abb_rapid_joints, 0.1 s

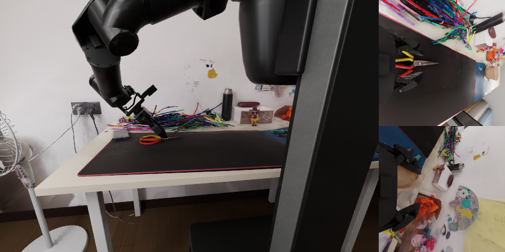R joints 32 -9 -59 -140 -1 42 77, 274 -446 238, 75 29 -59, 39 -92 4, 92. L joints 29 60 5 -78 12 -27 -67, 241 391 26, 8 -68 -73, -99 -11 0, 56. Camera -512 370 291, 95 -12 -29, -13 -99 0
T_ROB_R: MoveAbsJ [31.7,-8.5,-59.3,-140.0,-0.8,42.5,76.9], vmax, fine, tool0;
T_ROB_R: g_MoveTo 92.4;
T_ROB_L: MoveAbsJ [29.4,59.6,5.1,-78.2,11.7,-27.4,-66.9], vmax, fine, tool0;
T_ROB_L: g_MoveTo 55.7;

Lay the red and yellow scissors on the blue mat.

T_ROB_L: MoveAbsJ [25.3,57.9,2.0,-74.4,10.1,-29.0,-67.2], vmax, fine, tool0;
T_ROB_L: g_MoveTo 52.4;
